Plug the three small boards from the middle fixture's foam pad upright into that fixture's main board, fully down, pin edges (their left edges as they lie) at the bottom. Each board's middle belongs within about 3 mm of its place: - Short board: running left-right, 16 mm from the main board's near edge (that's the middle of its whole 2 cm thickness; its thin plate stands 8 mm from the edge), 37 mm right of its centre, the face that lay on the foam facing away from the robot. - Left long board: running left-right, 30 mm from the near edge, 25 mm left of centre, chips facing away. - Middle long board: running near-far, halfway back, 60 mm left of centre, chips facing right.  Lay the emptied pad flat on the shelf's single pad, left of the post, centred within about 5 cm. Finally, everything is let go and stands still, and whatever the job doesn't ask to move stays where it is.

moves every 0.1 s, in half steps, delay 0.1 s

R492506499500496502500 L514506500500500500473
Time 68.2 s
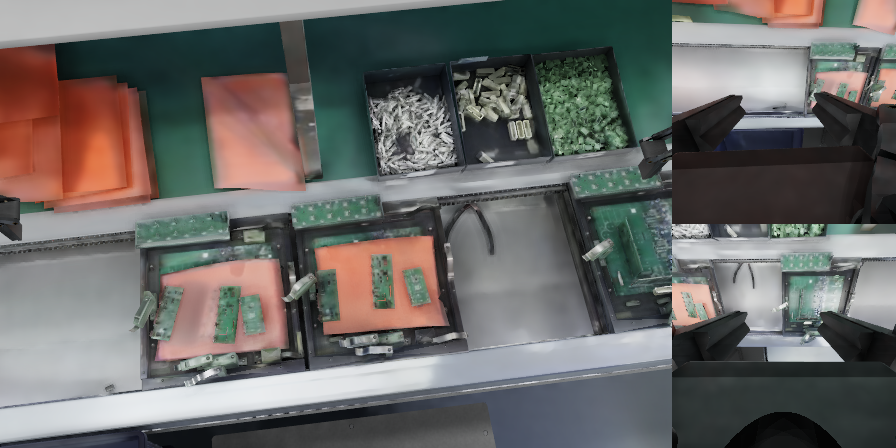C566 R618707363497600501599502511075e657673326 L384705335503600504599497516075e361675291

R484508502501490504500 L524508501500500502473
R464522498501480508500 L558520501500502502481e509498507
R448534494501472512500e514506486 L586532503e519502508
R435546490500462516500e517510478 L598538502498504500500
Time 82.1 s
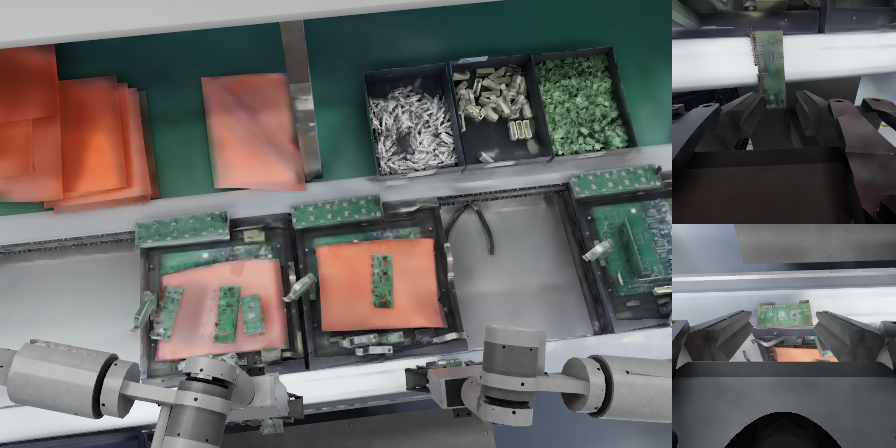C566 R544772308496594533400498493059e620703288 L475771289512599501599488507031e390687289

R483474524487570521500 L516484518531556498500e498498502
R478478530487580523500 L517492522536560500500e502502498
R476478533487586523500 L519492523538562501500
R476476533485588520500 L519492523539562507500
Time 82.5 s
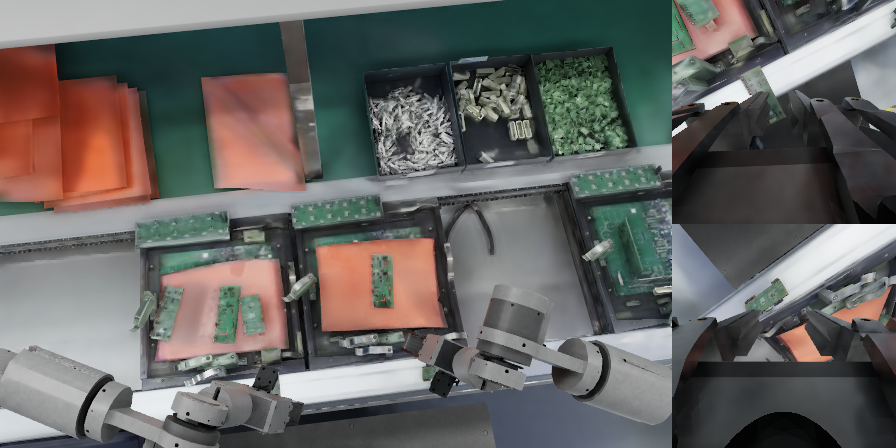C566 R539765313496596527412484545050e614703283 L478767293517597519593491463021e391685292

R476476533485590520500 L519490525541560509500
R474478535488590519500e443488503 L517492522543560513500e518502502
R474480533486590514500e443486517 L519492523544560518500e521506496
R475488539486588512500 L520492521544556520500
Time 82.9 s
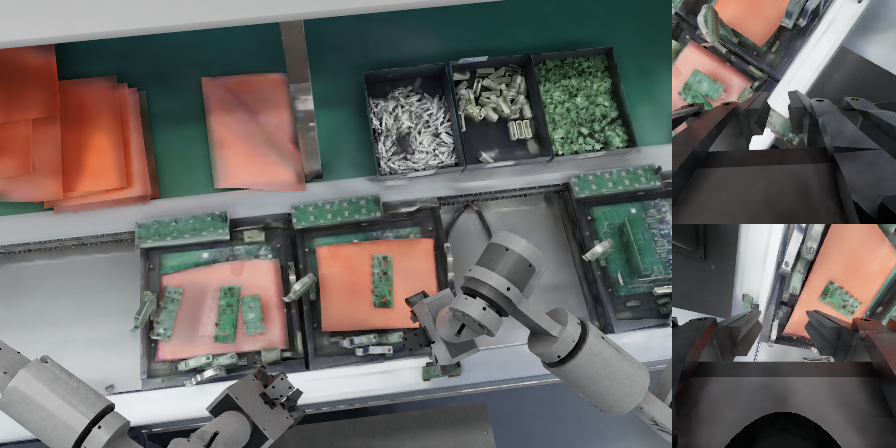C566 R535761320498598518467483593050e602702278 L482765298523589540565517426021e394684295

R471494541488588513500 L520490521546554522500
R469506540489590511500 L521488523547552528500
R467516542489592509500e455476539 L522490521547550530500
R469518542489590507500e465476556 L522490521546548532500e549504496
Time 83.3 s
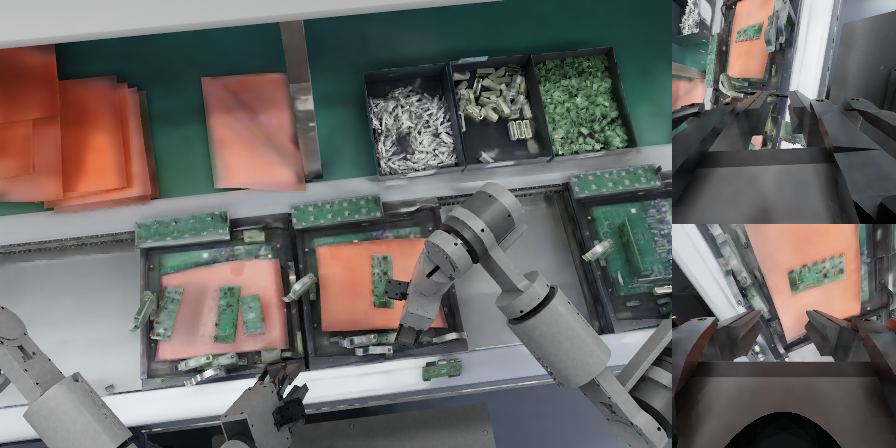C566 R529761329499600509538492592050e588697279 L486763302527577558524553419021e404683297

R470518549490588503500 L522490521548546534500e552506490
R475524541488590501500 L522506531542536531500
R474528533490588501500e468470546 L527524540537530529500
R483532522492574499500e488480545 L525534543520516515500
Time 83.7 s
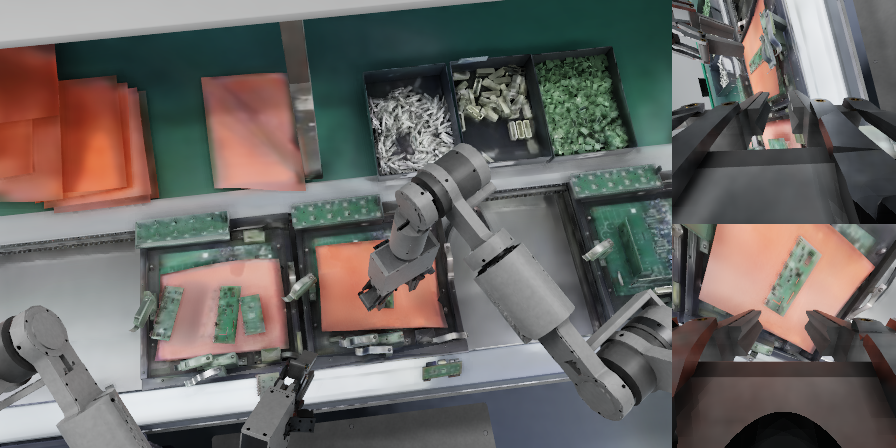C566 R523767337500600500590500544050e579691288 L490764309531561573484579441021e415684296

R492534515492560499500 L521542539506504503500
R495524509496542500500 L515532528
R498516504498524498500 L508520517
R500506502498512498500e510498519 L503510508
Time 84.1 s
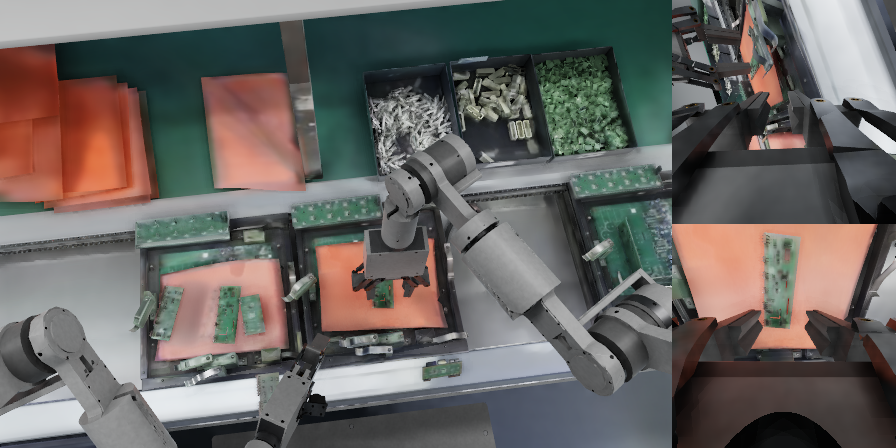C566 R522773341501600496600499505050e576688294 L494771317532558575477582447021e419683296

Re514502518
hold
hold
hold
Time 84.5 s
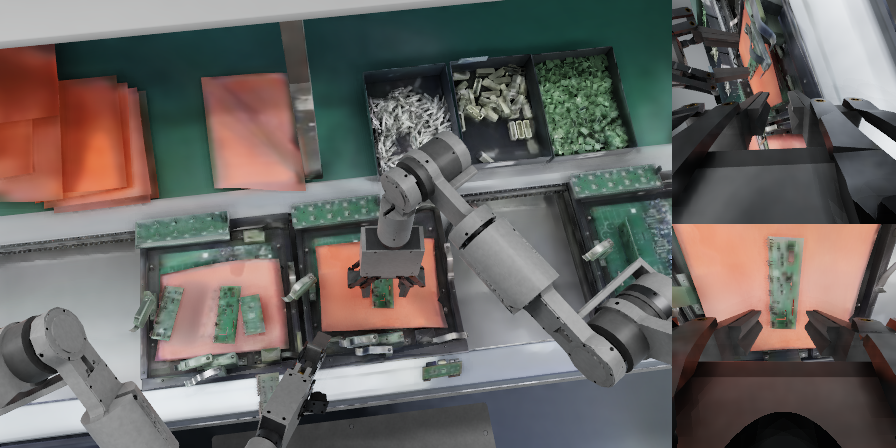C566 R521773341501600495600499502050e577688296 L494772317532558575477582447021e420683296

hold
hold
R500502500 L499506510500502500500
R500504500 L500514520
R500504502 L501518524500502500500
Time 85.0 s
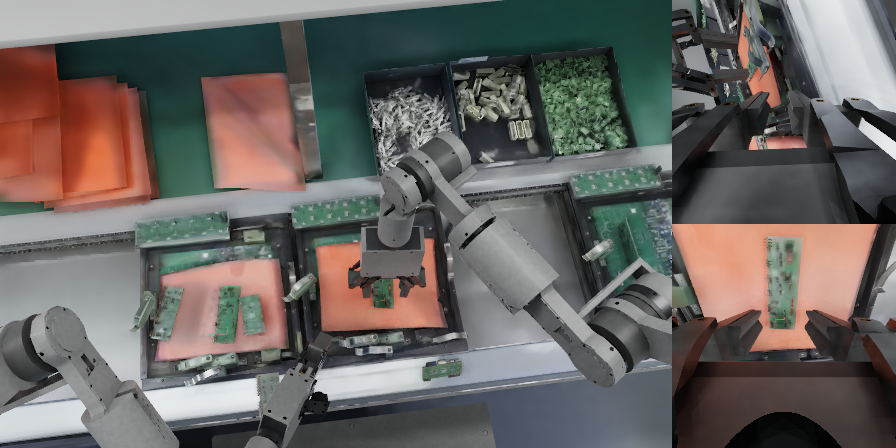C566 R521773341501600495600499502050e577688296 L495773318533558575477581447021e420683296

R502504502500502500500e516502518 L505520523
R502506502e519504523 L506516519
R503508506500502500500 L506512515
R501506504 L506506513
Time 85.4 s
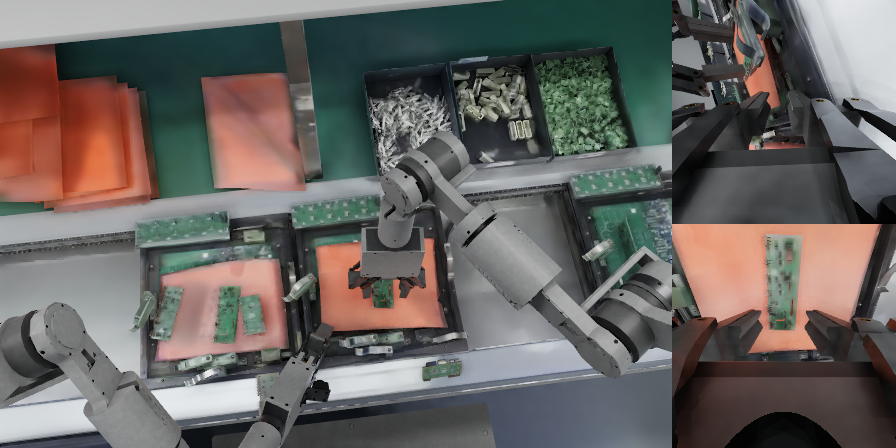C566 R521774341501600495600499501050e579688298 L495776323533558575477582447021e420682297

R501506504500502500500 L505502511
R501506504 L506500513
R502504502500502498500e512500518 L508500515
R502504502e514500520 L506500515
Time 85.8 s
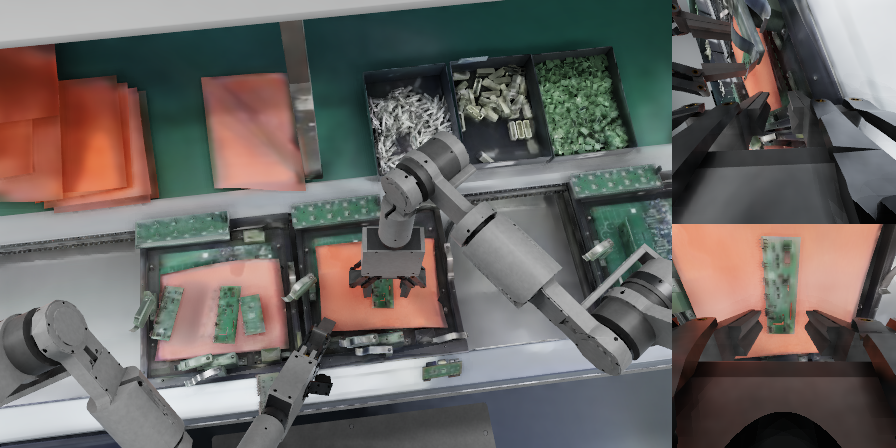C566 R521776341501600495600499499050e579688299 L496777325533558574476581447021e420681298

R502502502 L504500513
L503500506
L500500502
Le490502499
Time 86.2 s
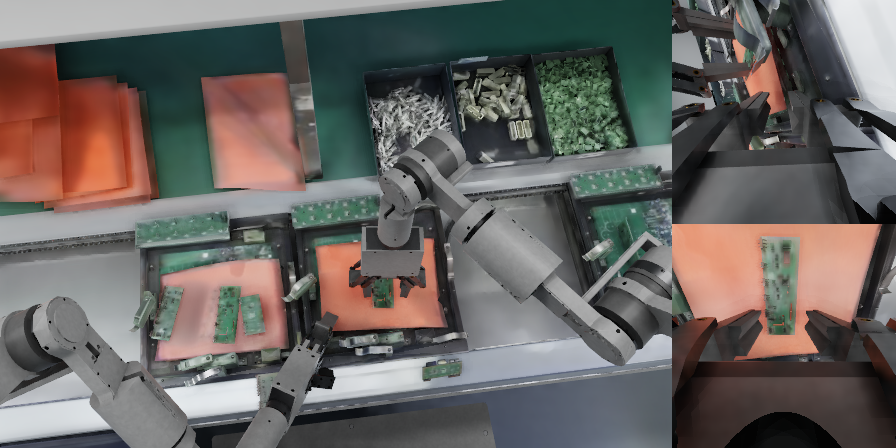C566 R522776342502600495600498499050e581688302 L497777327533558575476581447021e421681298

hold
hold
hold
hold
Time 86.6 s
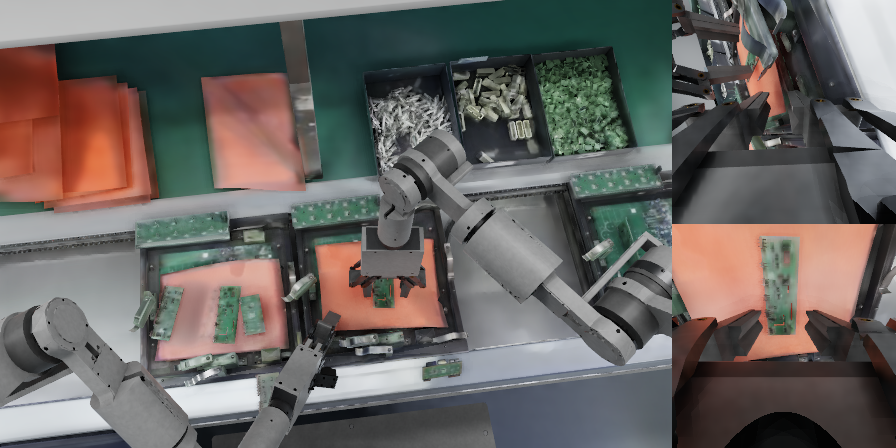C566 R522776342502600495600498499050e581688302 L498777328533558575477582447021e421681298

hold
R500506500501504504500
R500512500501508508500
R502516498501506506500
R502516498
R502514498e515502512
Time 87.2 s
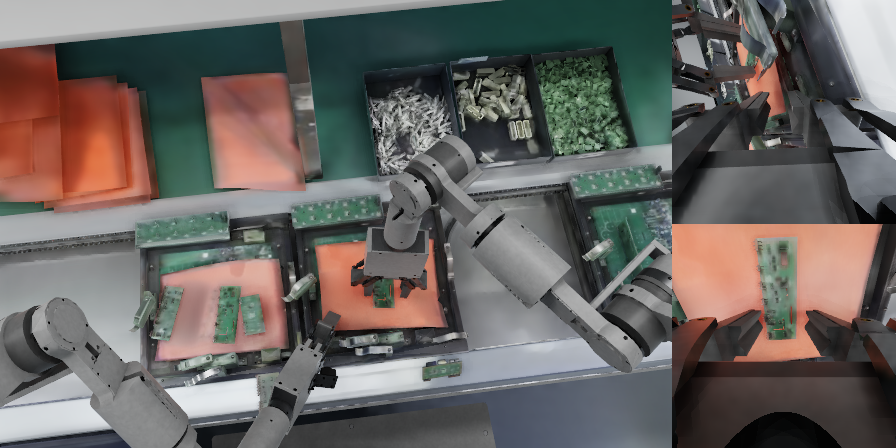C566 R522778342498600496600502495050e583690300 L498777328533558575477582447021e421681298

R500508498e516502516
R500502502500500502476
R500500502500500502475
R500500500500500500482
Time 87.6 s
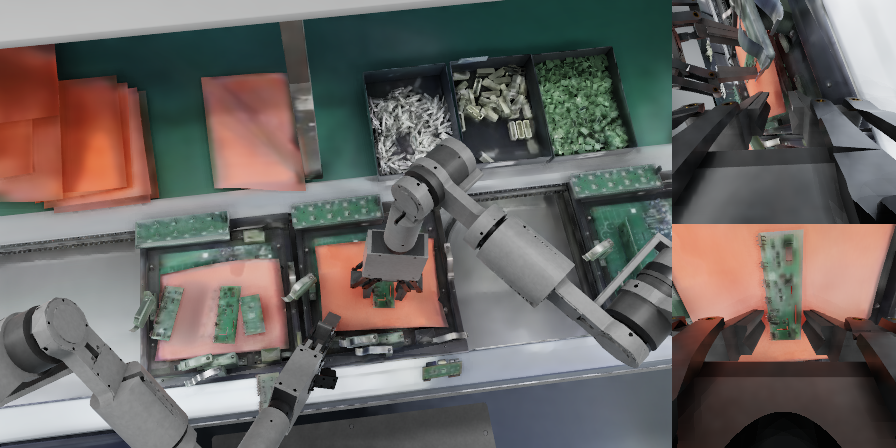C566 R520779342496600496600504494039e585690302 L498777327534558574477581447022e421681298

R502502500500500500492
R500500498500500500492
R500500500500500500492
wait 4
R500484500
R500470500
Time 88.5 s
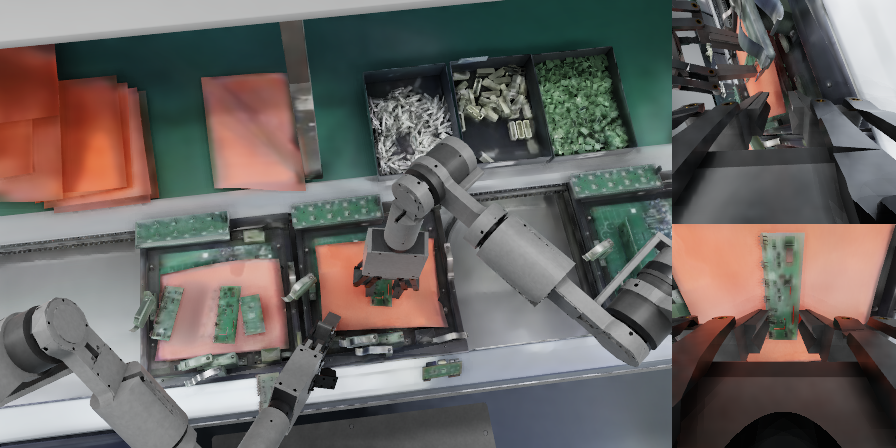C566 R521779342496600496600504495034e586690302 L498777327534558574477581447022e421681298

R502442498 L500500500500502500478
R502420496 L500498500500502500478
R507402489e509494523 L500500500500500500487
R512388483e510492530 L500502500500500500490
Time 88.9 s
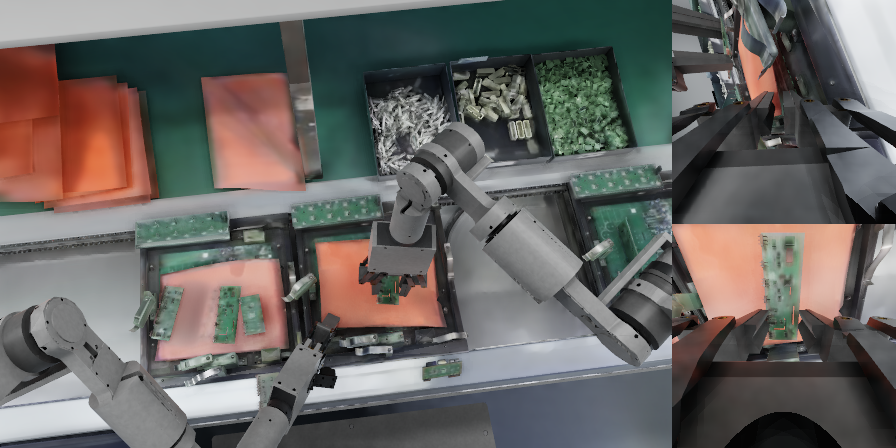C566 R523766340497600495600503494034e586690303 L498777328534557574477582447010e420681298

R512402485 L500500500498500500490
R510418487 L500500500498500500490
R503444492 L504488500504500499490
R503468494 L510474501511500495490
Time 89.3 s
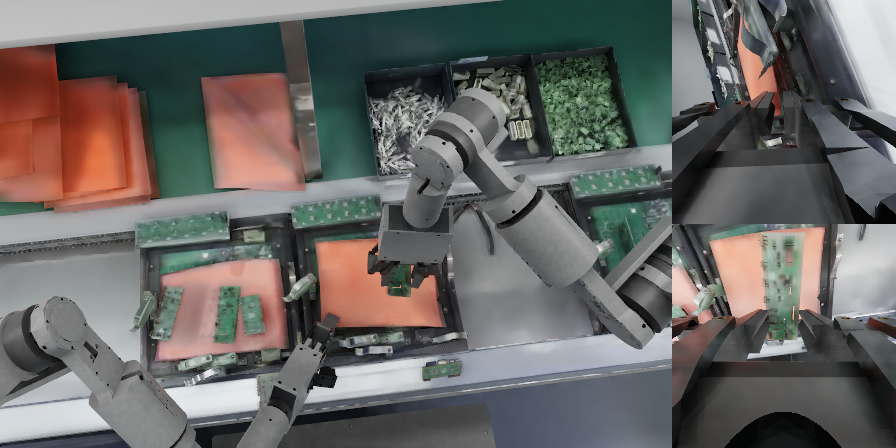C566 R525746337497600496600503495034e587689307 L498776328534557575476582448010e420681298

R500486498e506494517 L512452503517500492490
Re508494517 L512436503521502491492
L508430503521502491493
L504428502519500490495e489508493
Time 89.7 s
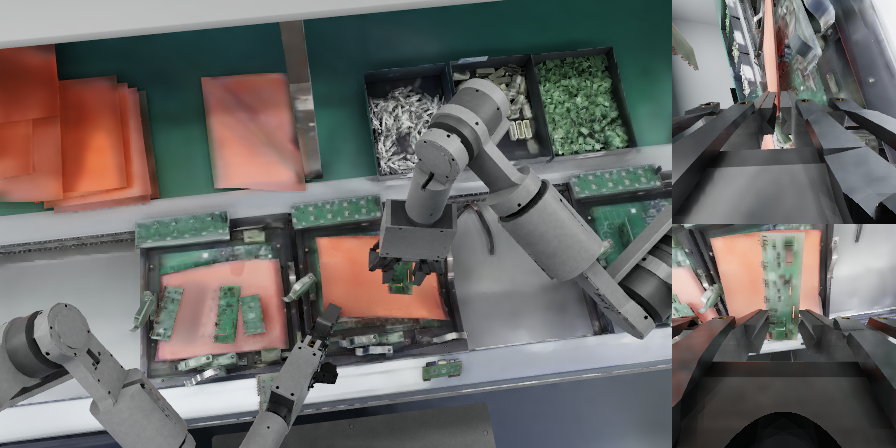C566 R525743337497600496600503495034e588688309 L500763330537543583482590461003e421682297

L502448502515500494500e489508495
L500468500509500495500
L500486500
Re505496511
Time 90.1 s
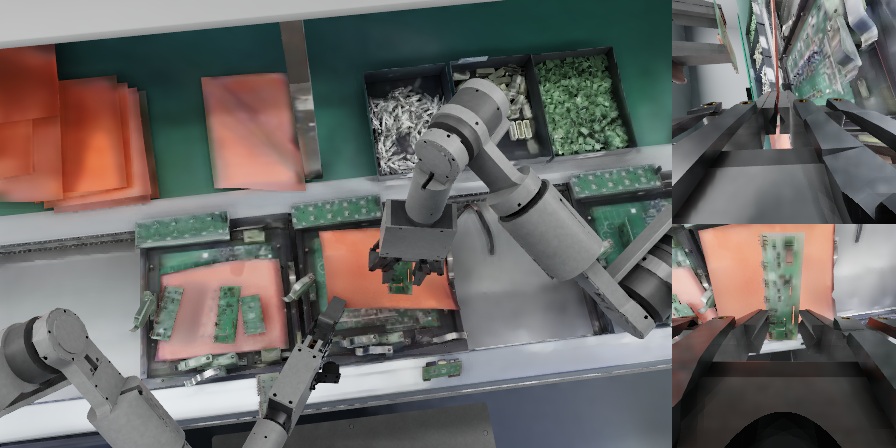C566 R525743337497600496600503495034e588687310 L501755329538535585486594468003e420683296

Re505496511
hold
hold
hold
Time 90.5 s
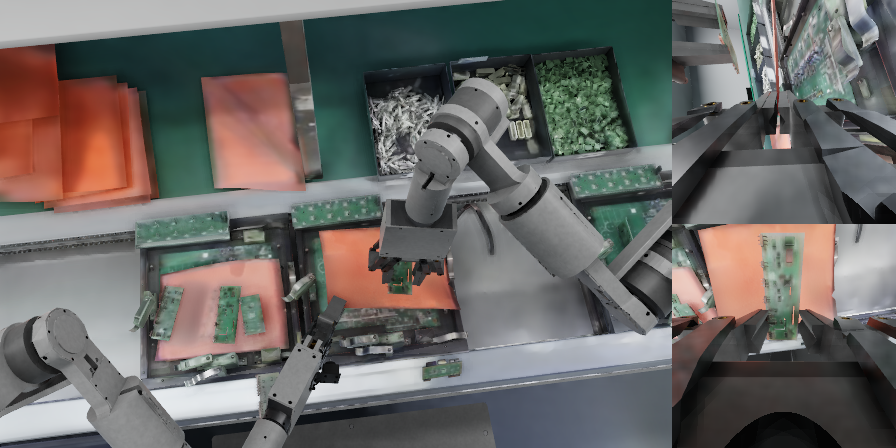C566 R525743337497600496600503495034e589687311 L501755329538535585486594468003e420683296

hold
R502500498500490502490 L484498502
R502500498500482504490 L468496502502500500497
R502500498501466508490 L431494504504500499497
R504500497502448512490 L401494506506498497497
R507500495504442515490 L380494509508498499497
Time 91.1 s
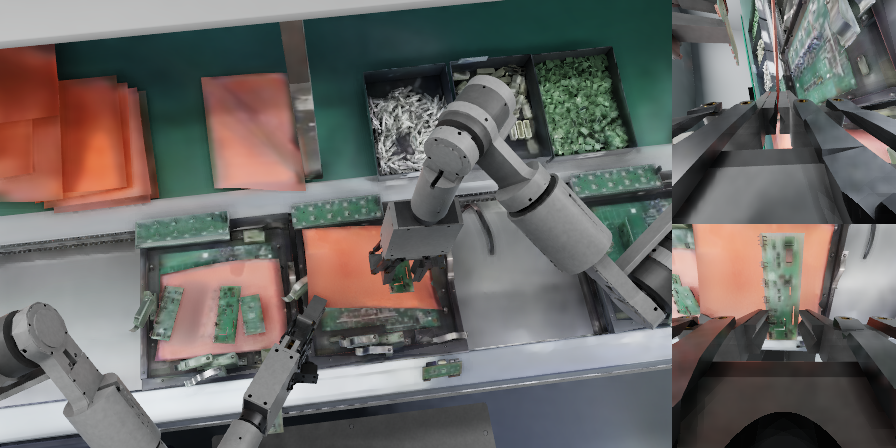C566 R525742337493600496598508517034e593688313 L490754330539533586487595470003e412683298

R509502495506440517490 L374492507506498499497
R509502495508438517490 L372492510506498499497
R508500497510438515490 L373490515508498497497
R507500495512438516490 L377492533506498497497
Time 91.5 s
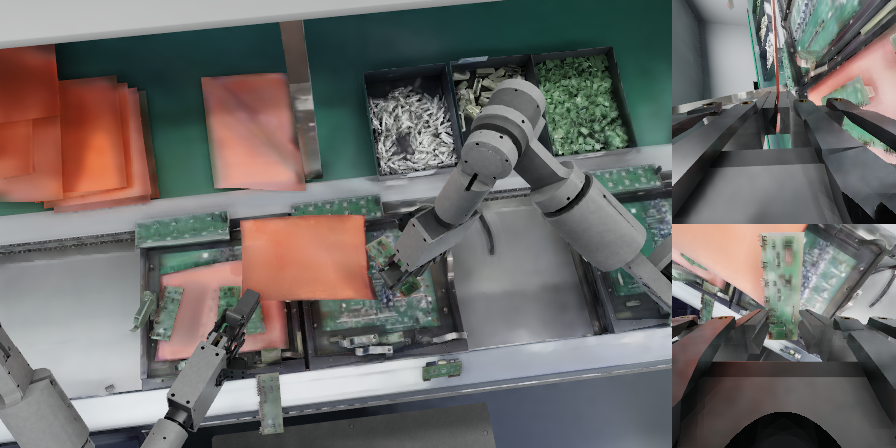C566 R526742336482598495577517561034e604689316 L463752332538527588489596475003e394681300

R507500495512438518490 L381494548506498499497
R509502495514438518490 L402492575506500499497
R508500497516440516490 L416496594504500500497e437452522
R509500495518442516490 L442496612e459452525
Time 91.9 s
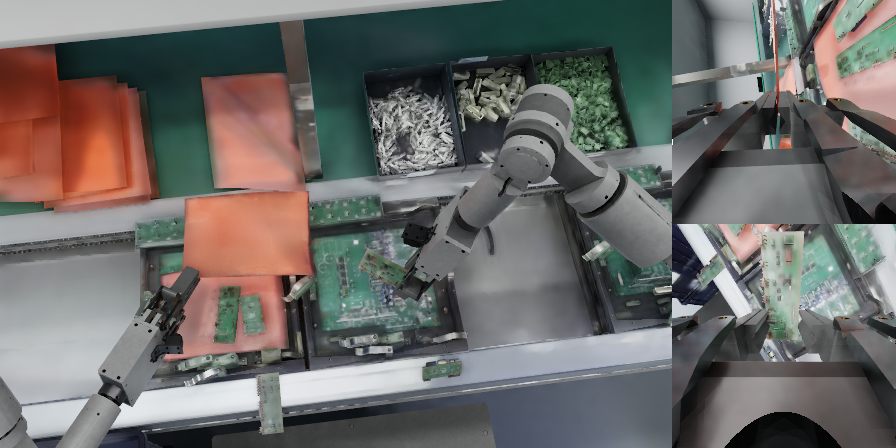C566 R527742335472596494536516592034e617689318 L440752344538524589491597478003e379674303

R507500495520440519490 L463498620
R507502493520440517490 L483498625502500500497
R505500495522442517490 L490500628
R503500494524444517490 L494500628
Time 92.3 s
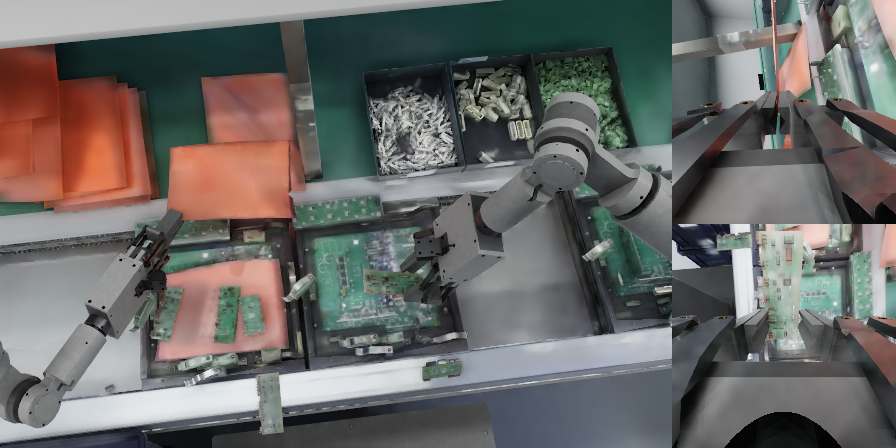C566 R528742334462592494488501599034e629688320 L433752370538523590491597479003e374664309

R503502494526444517490 L497498625
R501500494528444518490 L496500612
R501500494528446518490 L496506594
R501500494530446518490 L499534554491500505497
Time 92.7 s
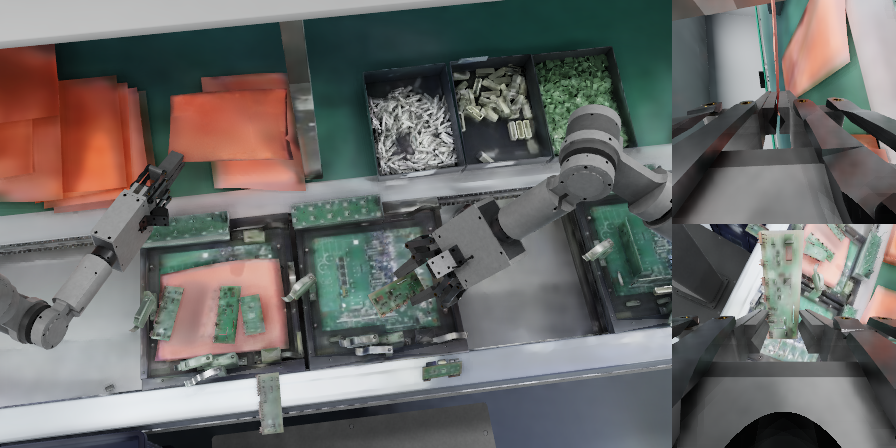C566 R528742333452587494447476581034e640686320 L431752396537522590492598480003e379660314

R501500494530446518490 L502560520483500508497
R501502494532448518490 L501564504479500507497e506498503
R501500494534450518490 L500560498477500509497e501492506
R503500492536450519490 L500556498478500511500
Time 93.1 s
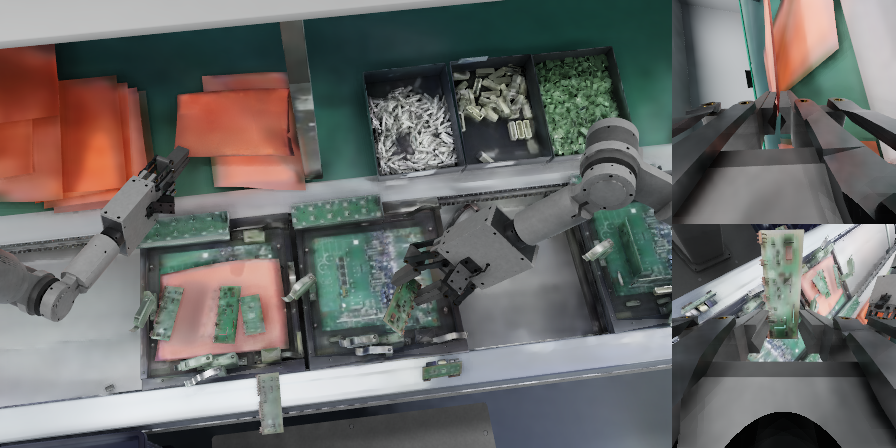C566 R527742332442581493425450543034e650683320 L431763401536535587487594468005e382660316

R501500494536452519490 L500546500481500510494
R500500496531460514490 L500536498483500506493
R500500496527468511490 L500530498487500504492
R500500498519478508490 L500516500494500503491
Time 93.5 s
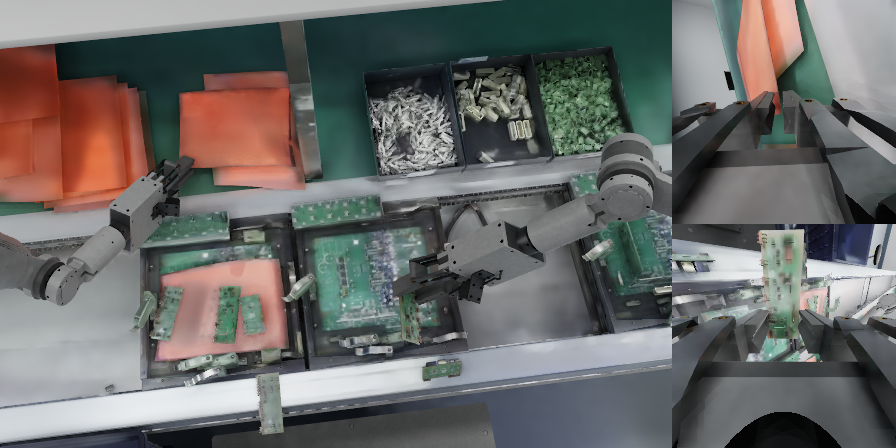C566 R527741330434575492425434496034e657681319 L431773401533549581481587455010e384657318

R502502498509488505490 L500504500498500500490
R502502498504494502490
hold
hold
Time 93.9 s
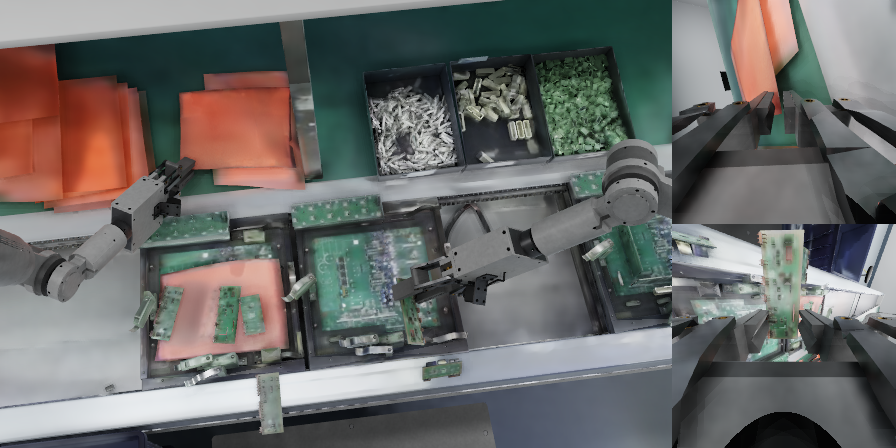C566 R527741329433574492427432488034e659680319 L431773401533550580481587454010e384657318

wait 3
L500502498500500500514
L500502498500500500506
hold
hold
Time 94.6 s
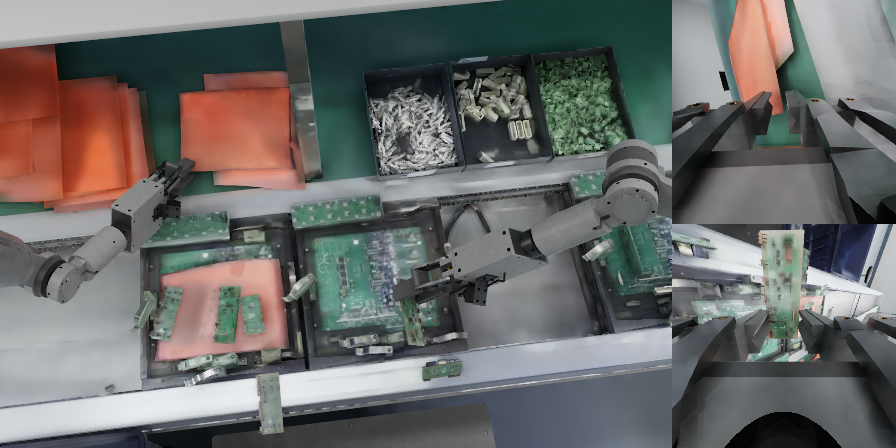C566 R527741329433574492427432489034e659680319 L431774401533550580481587454016e384657318

hold
hold
L496496487
L489494474
L488480468
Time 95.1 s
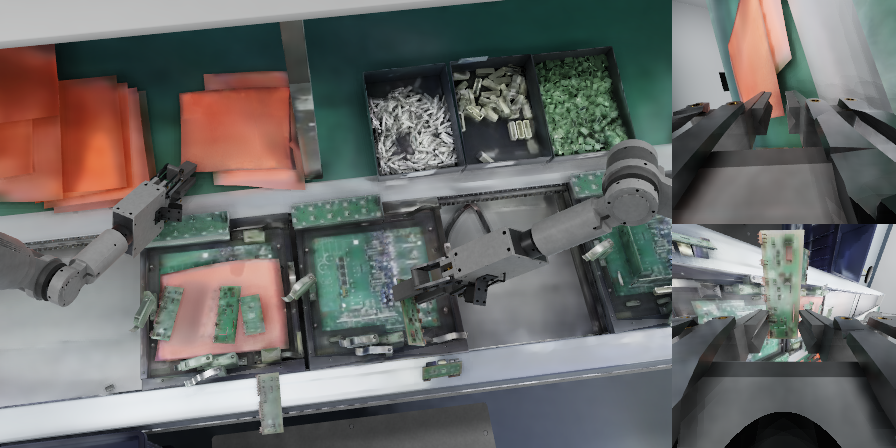C566 R527741329433574491427432489034e659680319 L432774398534550580481586453016e383656318

L484466466
L488432470
L489406476
L514408471490492483500
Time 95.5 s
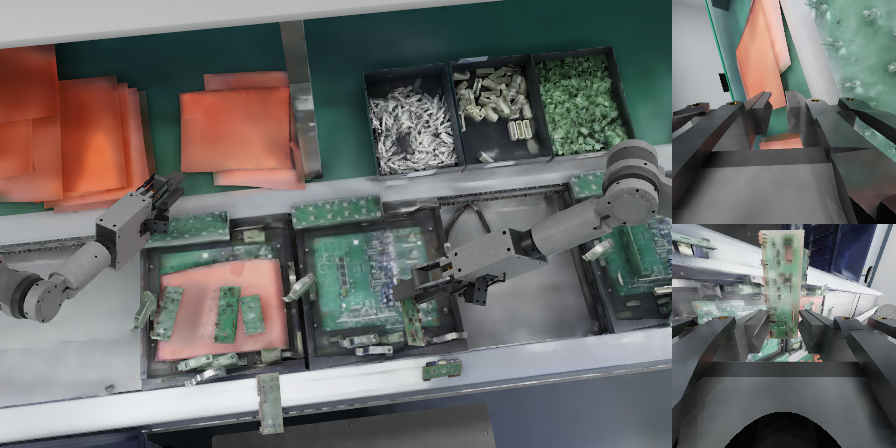C566 R527741329433574491427432489034e659680319 L428764390534551579480586453016e375649319

L536424456482486468500
L557452447475480459500e459478487
L572474440468476452500e472502484
L577482435466476449500
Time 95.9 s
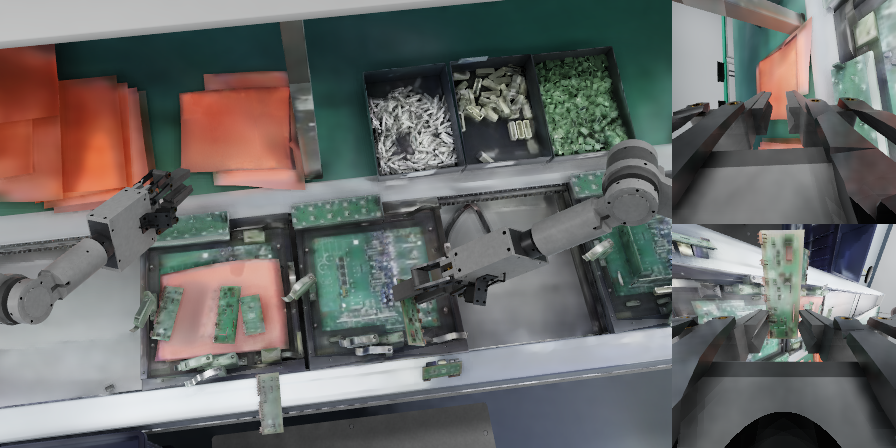C566 R527741329433574491427432489034e659680319 L438750380538554575508579439016e365639319

L579484435464476449500
L579484435464474451500
L579484435463474455500
L576484437459472455500
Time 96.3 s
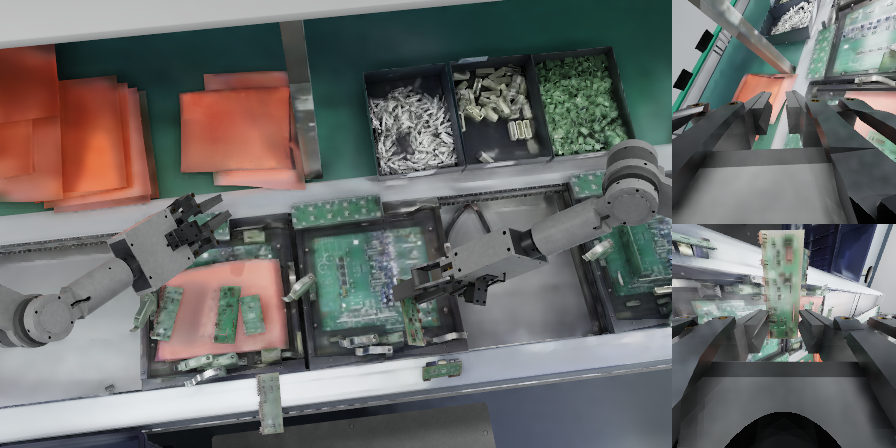C566 R527741329433574491427432489034e659680319 L454746366545558568547549427016e363642317

L581482435459472455500e498536482
L581482433459472457500e502544480
L579486429457470458500
L583484428457470460500
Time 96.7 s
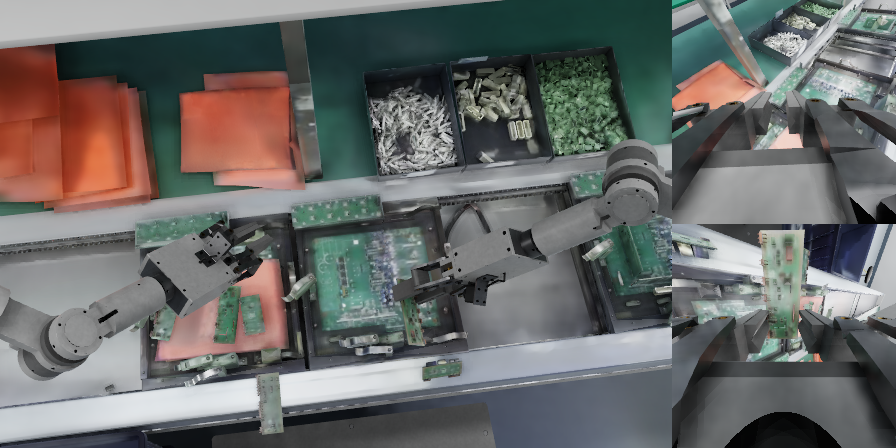C566 R527741329433574491427432489034e659680319 L472742352551562560573505432016e364649314

L587482428457470460500
L590482426454470462500e531560478
L587482428452470464500e534566470
L586484426452468466500
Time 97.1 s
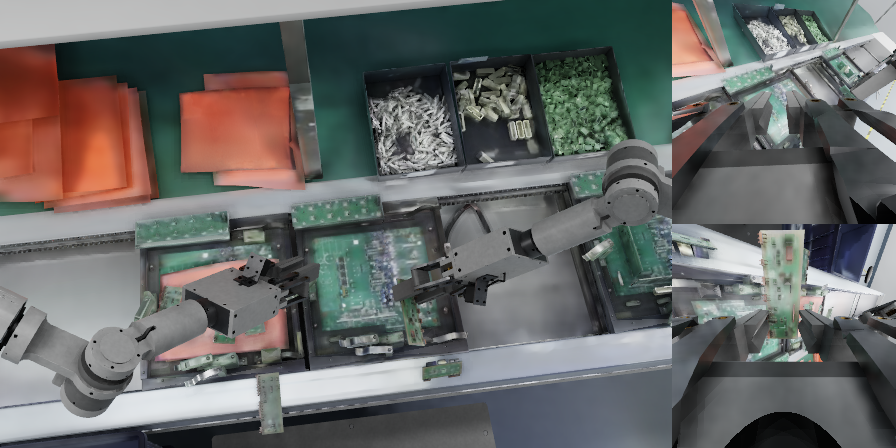C566 R527741329433574491427432489034e659680319 L494737335558565549582457462016e373661310

L588482424452468468500
L585482430453470470500
L583482436457472473500e556566457
L577502461472482482500e559558459
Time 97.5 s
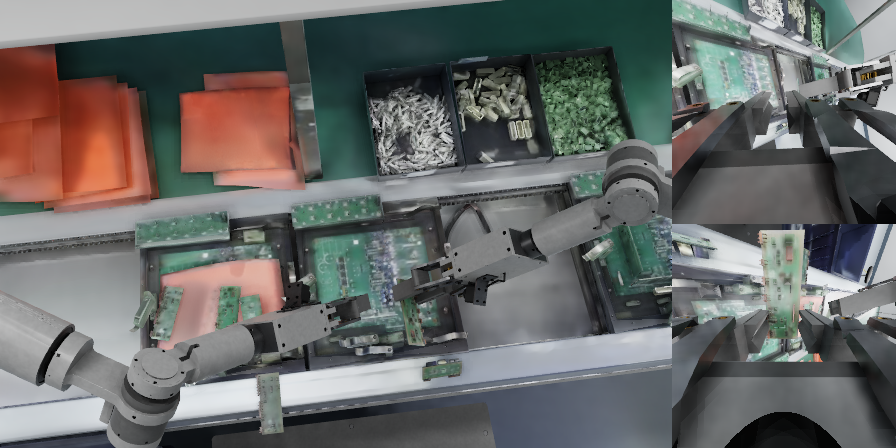C566 R527741329433574491427432489034e659680319 L510734322562567541575434496016e383671306

L575520483485490492500
L555516495494496497500
L534512500
L514506502
